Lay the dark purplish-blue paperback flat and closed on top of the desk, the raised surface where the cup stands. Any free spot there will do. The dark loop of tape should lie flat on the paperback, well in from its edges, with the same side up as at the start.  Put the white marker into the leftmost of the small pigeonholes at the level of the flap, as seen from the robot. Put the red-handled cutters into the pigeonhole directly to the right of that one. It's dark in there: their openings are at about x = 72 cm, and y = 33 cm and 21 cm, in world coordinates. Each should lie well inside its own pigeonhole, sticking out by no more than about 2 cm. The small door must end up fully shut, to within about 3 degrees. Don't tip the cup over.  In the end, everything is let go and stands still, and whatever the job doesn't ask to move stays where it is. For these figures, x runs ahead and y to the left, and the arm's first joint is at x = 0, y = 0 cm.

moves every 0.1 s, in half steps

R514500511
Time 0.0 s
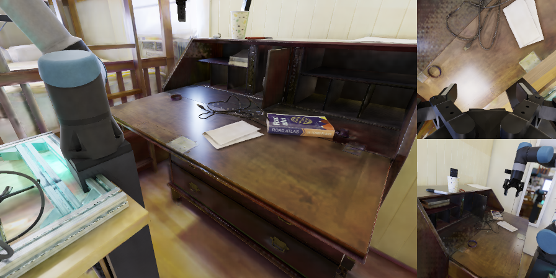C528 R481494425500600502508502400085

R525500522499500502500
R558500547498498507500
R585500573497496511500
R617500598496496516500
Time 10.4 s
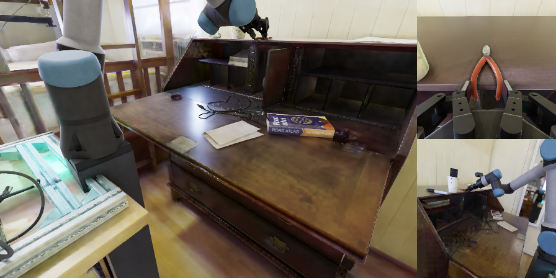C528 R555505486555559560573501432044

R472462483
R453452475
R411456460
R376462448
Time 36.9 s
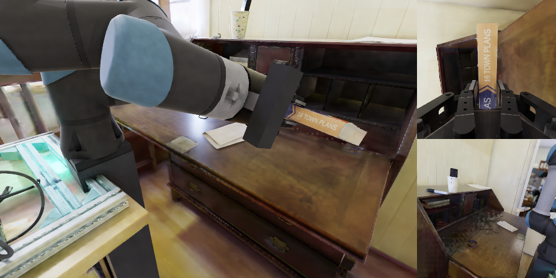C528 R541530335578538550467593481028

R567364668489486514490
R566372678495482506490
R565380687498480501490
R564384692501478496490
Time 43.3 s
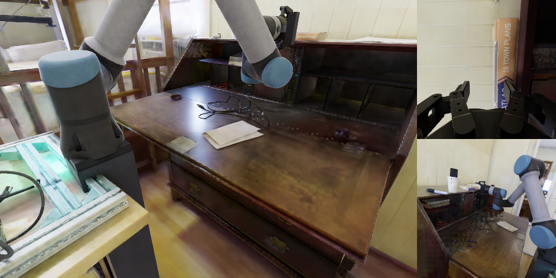C528 R581497467568499573500600501050

R397474471485490486500
R365474503467476468500
R343476535450464452500
R330480566436456442500
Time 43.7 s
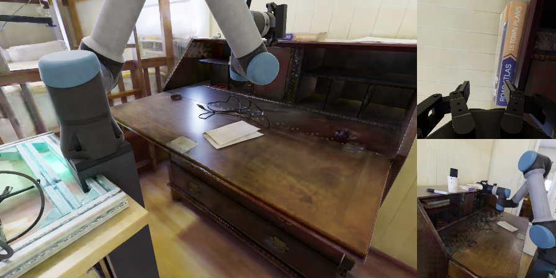C528 R567495466562501578511599489050

R325484584430450433500
R320488596425446431500
R319490601424444427500
R318490603422442428495
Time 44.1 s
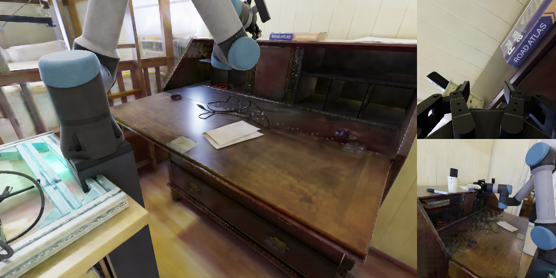C528 R546494478546513588542584466050

R318492603422442428495
R318492603422442428494
R318494603422442428490
R318494603422442428495
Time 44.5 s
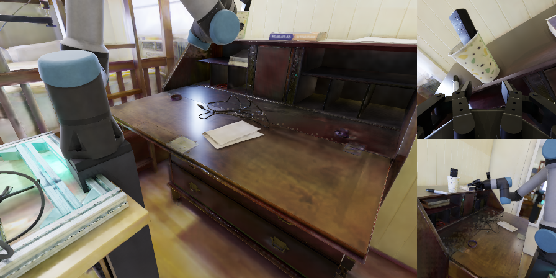C528 R525493491531531590573553456045

R317496601422442428500
R339496609425444431500
R360494618427446432500
R420492614445460450500
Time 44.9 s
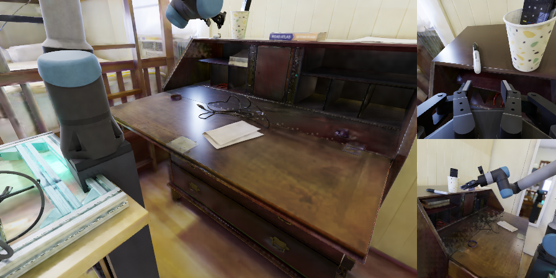C528 R506494504523552583592516465042

R472490609462472463500
R506490588479484479500
R525494570490492488500
R524496545496496495500
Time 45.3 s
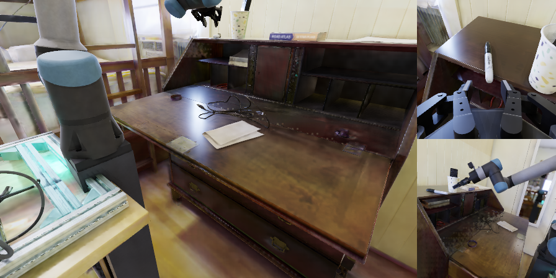C528 R505493516522559578596502472042

R517496528
R510498514
R504498507
R503498503
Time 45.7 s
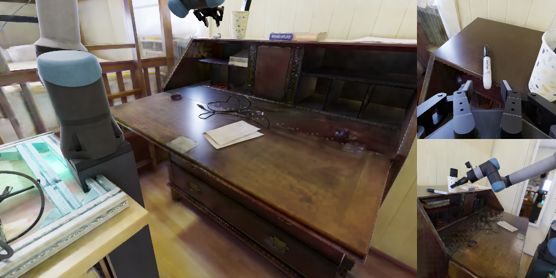C528 R506493518522559578596501473042

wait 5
R503510510
R506522521
R510538534
R514548546
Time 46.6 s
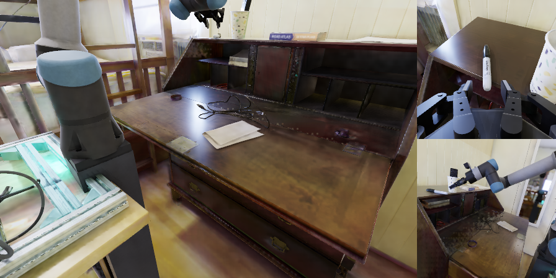C528 R507495520522559578596501473042

R514550548
R514548546
R512542540
R510536534
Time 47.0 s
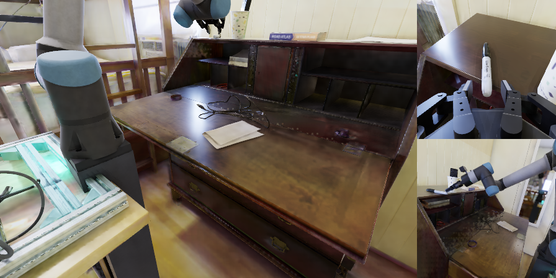C528 R509501526521559578596501473042

R508526525
R505516517
R503508510499500498460
R502504506499500498460
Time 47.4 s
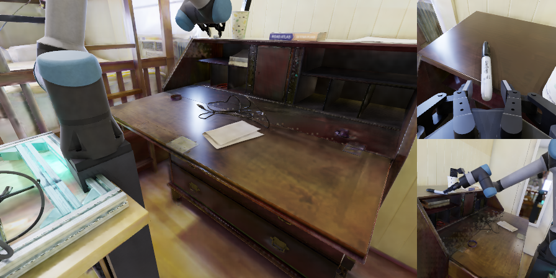C528 R510503528522559578596501473042

R501502502499500498460
hold
R500500500500500500467
R500500500500500500482
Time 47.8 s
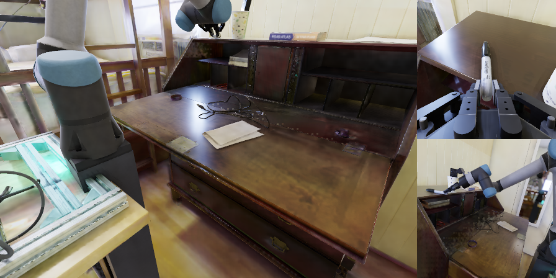C528 R510503528522559578596500473016

R500500500500500500484
R500500500500500500484
R497486497500500500484
R494470493
R475460478500506500490
R459452467500510500490
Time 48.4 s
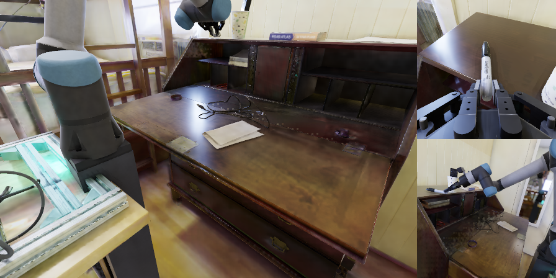C528 R509501528522559577596500472016

R423458440500522500490
R394470417500532500490
R364480397500542500490
R345486382500548500490
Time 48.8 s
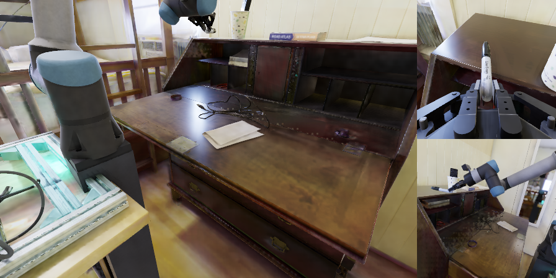C528 R498497519531559574592500461016

R347528394502548499490
R354568412502548499490
R386618453502538499490
R415654488502530499490
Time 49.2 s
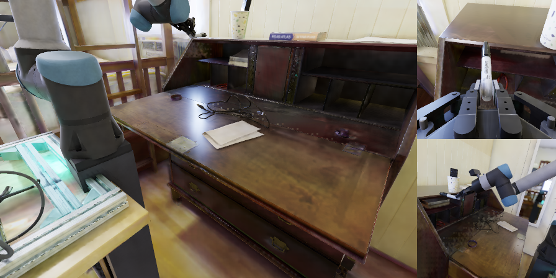C528 R481504510545559567583500444016

R440682516500524500490
R455698532500520500490
R462708541500516500490
R466712546501516502490
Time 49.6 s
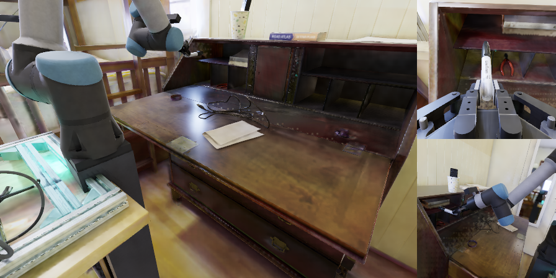C528 R475527513551559563578500437016

R473706550501514502490
R481696556501514502490
R501662560500510500490
R520630565500508500490
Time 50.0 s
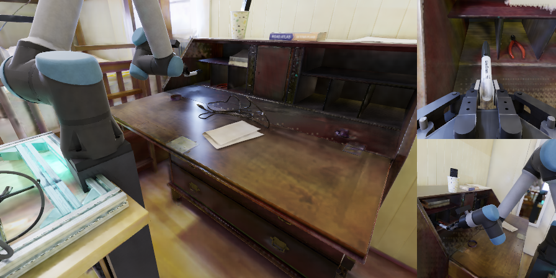C528 R473550520554559560574500433016

R530592558
R533562548
R525536534
R518520520
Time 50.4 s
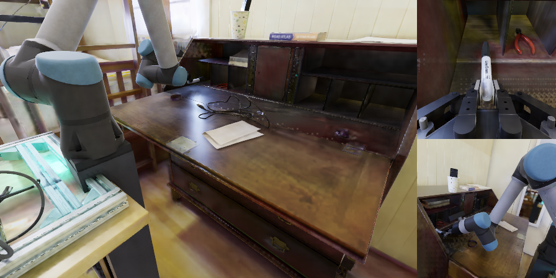C528 R476558526555559559573500432016

R512510511
R507504504
R504502501
R504502499
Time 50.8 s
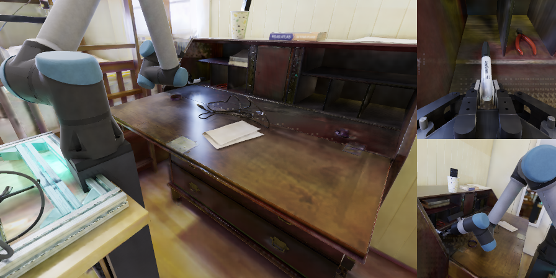C528 R477559527555559559573500432016

R504502499
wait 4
R510502512
R520504523
R544510547
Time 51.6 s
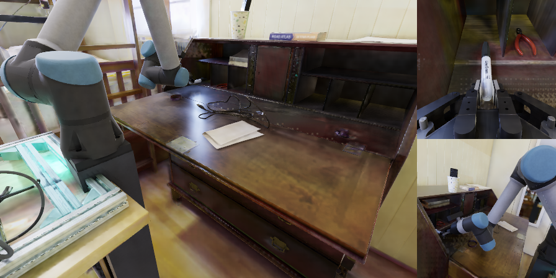C528 R478560528555559559573500432016

R563514569
R578518585
R590518596
R584518590
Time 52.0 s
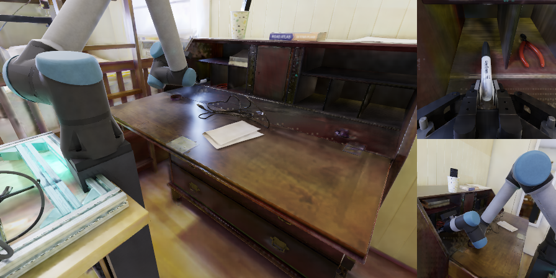C528 R487562538555559559573500432016

R577516581
R565516568
R555514559
R544514549
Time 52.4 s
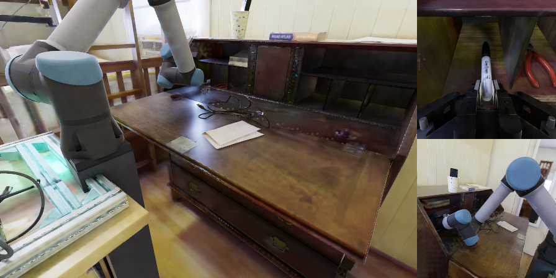C528 R494563546555559559573500432016

R537512541
R525508528500500500514
R516506518500500500511
R509502510500498500511
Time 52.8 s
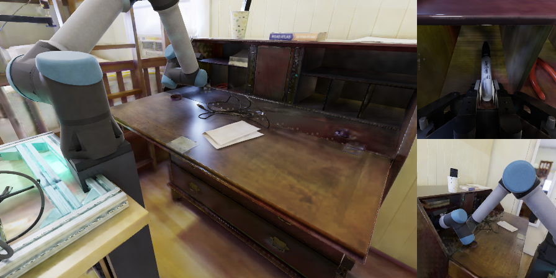C528 R499565550555559559573500432017

R504502505500498500511
R501500502500500500510
hold
hold
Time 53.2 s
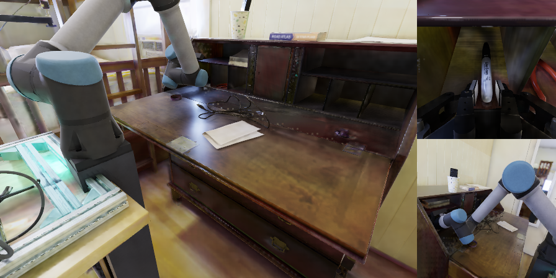C528 R499565551555559559573500432028

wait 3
R489492491
R482484480
R464470465
R451456450
R431446418495496504505
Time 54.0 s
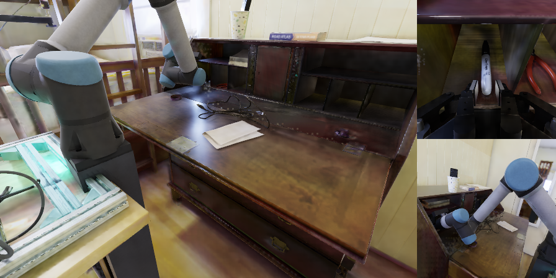C528 R496563547555560559573500432027

R416440389492494507505
R407450357479488515515
R402460333471482521515
R400472315464478526523
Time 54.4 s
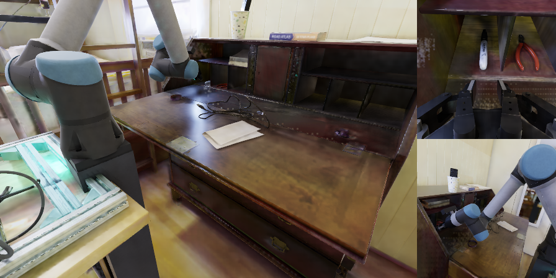C528 R485557532549566556576499435035

R401480304459478529521
R401484298457476532526
R401488296457476532521
R404488301457476532524
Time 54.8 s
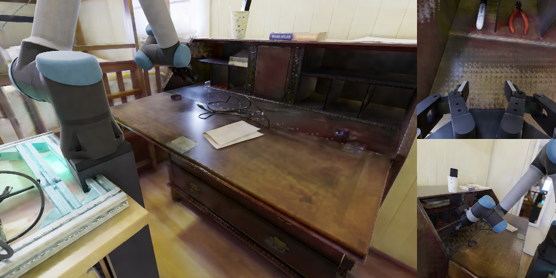C528 R474555508535581547582498443056

R407490309459478531520
R417492331464480527519
R428492351468482524514
R444494383476486518512
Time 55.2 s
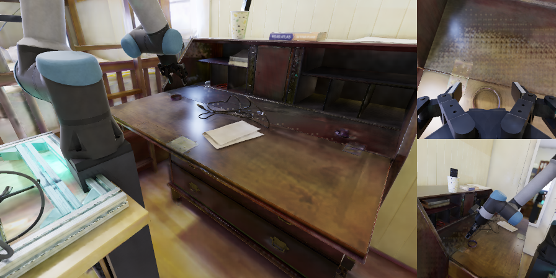C528 R464554488522591535587499450074

R456494411481490514508
R472496442488494510505
R483496463493496506500
R490498480
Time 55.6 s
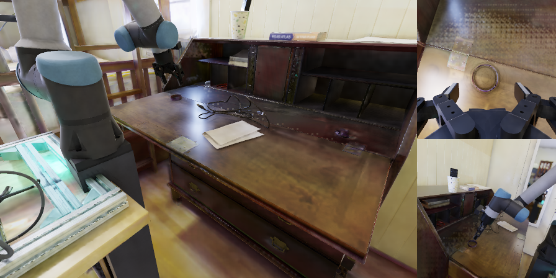C528 R460554480516594530588500453080

R495498489
R496498493
R497498497
R497498497
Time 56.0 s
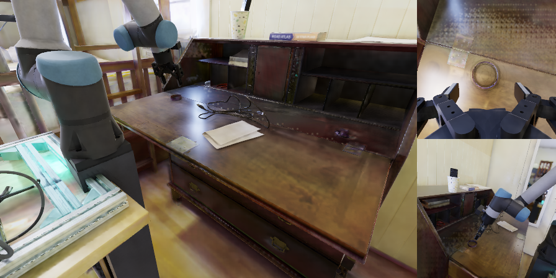C528 R460554479516594530588500453080

hold
hold
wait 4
R505516509
R507532517
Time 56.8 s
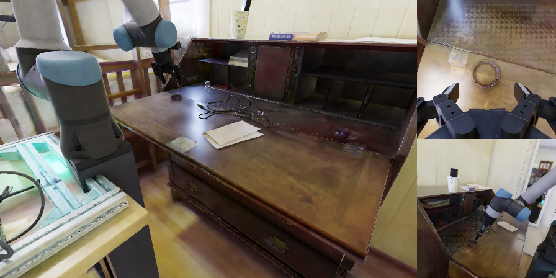C528 R460554479515594530588500453080

R511550524
R514564531
R514566531
R513566529
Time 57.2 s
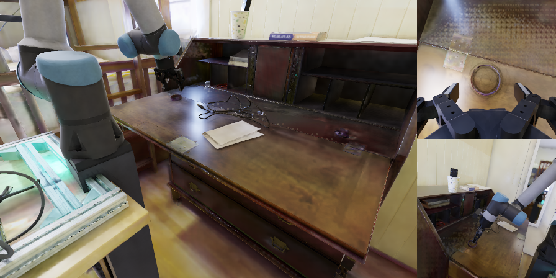C528 R461561481515594530588501453080

R512560526
R509554522
R507538517
R503526511
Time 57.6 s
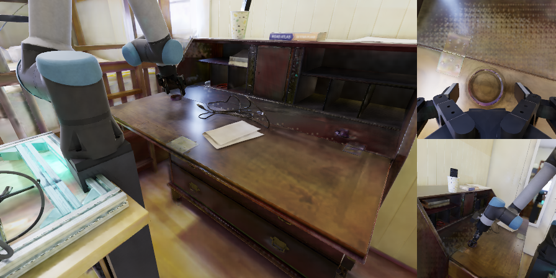C528 R462567484515594530588501453080

R502514508
R502508506
R502504506500500500460
R501504504500500500460
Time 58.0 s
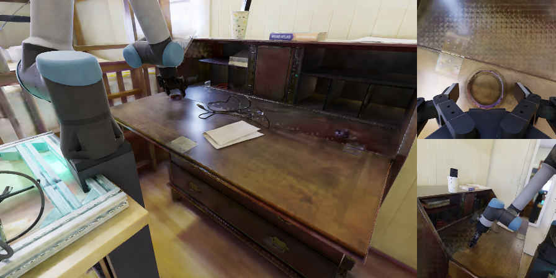C528 R462568484515594530588501453080

R501502504500500500460
hold
R501500502500500500460
R500500500500500500460
